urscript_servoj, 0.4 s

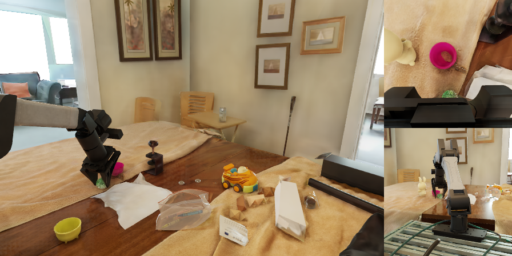R joints 32 142 124 -46 0 0, 463 290 23, 37 23 -90, 53 -85 0, 46. Camera 209 -451 427, 64 72 -28, 75 -66 1
servoj([0.5598, 2.4713, 2.1620, -0.8031, 0.0013, 0.0054])
rq_move(98)

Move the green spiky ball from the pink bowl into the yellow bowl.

servoj([0.5599, 2.4714, 2.1695, -0.8031, 0.0013, 0.0023])
rq_move(113)
